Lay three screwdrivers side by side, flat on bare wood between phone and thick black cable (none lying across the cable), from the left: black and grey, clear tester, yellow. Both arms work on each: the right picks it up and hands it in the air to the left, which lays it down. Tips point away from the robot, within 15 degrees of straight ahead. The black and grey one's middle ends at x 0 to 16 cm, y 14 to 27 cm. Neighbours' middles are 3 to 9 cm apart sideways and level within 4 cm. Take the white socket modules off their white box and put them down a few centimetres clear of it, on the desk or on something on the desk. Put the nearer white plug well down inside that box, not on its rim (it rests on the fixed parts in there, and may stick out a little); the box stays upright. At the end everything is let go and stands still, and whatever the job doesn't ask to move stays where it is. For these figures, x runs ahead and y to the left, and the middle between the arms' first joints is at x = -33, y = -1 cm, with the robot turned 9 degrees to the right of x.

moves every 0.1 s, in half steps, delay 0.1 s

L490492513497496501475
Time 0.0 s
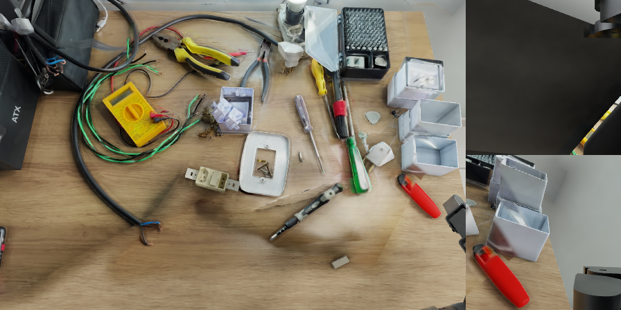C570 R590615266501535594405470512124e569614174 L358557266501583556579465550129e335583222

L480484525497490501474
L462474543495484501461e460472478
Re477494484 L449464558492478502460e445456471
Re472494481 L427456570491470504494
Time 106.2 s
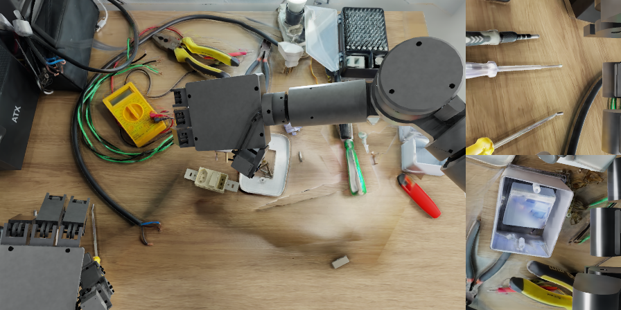C570 R494627309513593535588505453018e580576242 L439627262487597521466476591028e377610169

hold
R502498508509498496500
R503496518518496494500
R507496530530496490500
R507492539539496486500
R508492545542496485500
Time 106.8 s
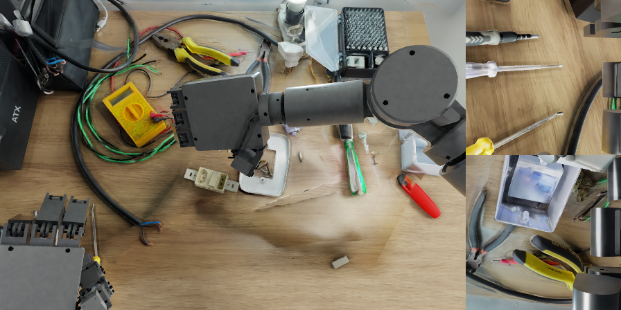C570 R494625314517585551590508457018e581577242 L439627262487597521466476591028e377610169

R509494547543494484500
R510500548534496486500
R510504548527498491500
R508512533518498494500
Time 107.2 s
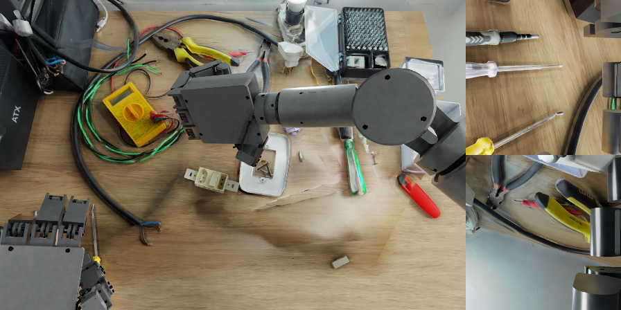C570 R497625324522564573593510463018e580577242 L439627262487597521466476591029e377610169

R502518515507500497500
R500522507
R499524502
R498524496
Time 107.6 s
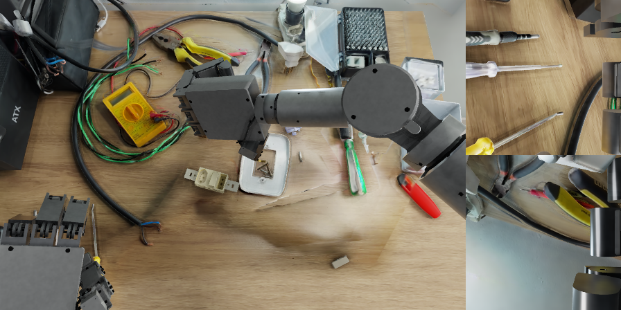C570 R498629328524559577593509464018e577577241 L439627262487597521466476591029e377610169

R499522495
R500516493
R498514492
R499508495
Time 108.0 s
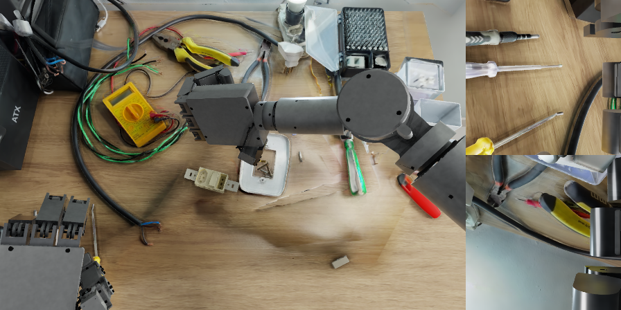C570 R497633327524559577593510464018e576578240 L439627262487597521466476591029e377610169

hold
hold
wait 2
R502502501500500500509
R500502500500500500509
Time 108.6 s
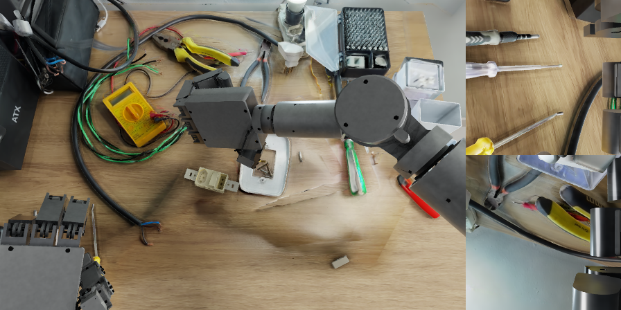C570 R497634326523559577593510464018e576579240 L439627262487597521466476591029e377610169

R498500499500500500513
R501498498500500500510
R502496497500500500512
R502496497500500500509
